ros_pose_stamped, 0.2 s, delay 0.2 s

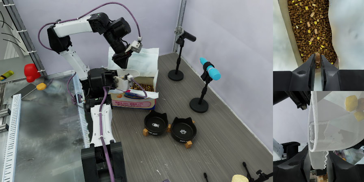R 84 117 315, 46 87 -19, 4 -23 -97, 27. L 204 175 267, 42 -35 -84, -60 -80 4, 7. Camera 8 -529 843, 24 65 -72, 94 -34 0
right_pose: {position: {x: 0.0840, y: 0.1166, z: 0.3147}, orientation: {x: -0.759, y: 0.134, z: -0.198, w: 0.606}}
right_gripper: {position: 0.0266}
left_pose: {position: {x: 0.2040, y: 0.1745, z: 0.2668}, orientation: {x: 0.911, y: -0.298, z: 0.265, w: 0.106}}
left_gripper: {position: 0.0069}

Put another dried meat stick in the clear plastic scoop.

right_pose: {position: {x: 0.0840, y: 0.1165, z: 0.3149}, orientation: {x: -0.758, y: 0.134, z: -0.198, w: 0.606}}
right_gripper: {position: 0.0000}
left_pose: {position: {x: 0.1982, y: 0.1504, z: 0.3557}, orientation: {x: 0.828, y: -0.409, z: 0.335, w: 0.188}}
left_gripper: {position: 0.0000}
